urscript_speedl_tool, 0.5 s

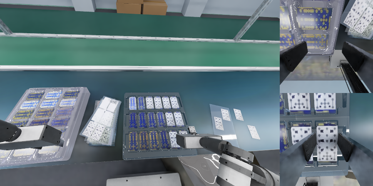R 280 589 129, 1 94 34, 100 -1 2, 42. L -323 494 71, 3 100 0, 99 -3 11, 71. Camera 620, 5 83 56, 100 -7 0

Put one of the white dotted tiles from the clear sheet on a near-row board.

speedl(in_tool([0.000, 0.000, 0.001, 0.00, 0.02, 0.00]), a=5) # right
rq_move(85) # right
speedl(in_tool([0.000, 0.000, 0.000, 0.00, 0.00, 0.00]), a=5) # left
rq_move(48) # left
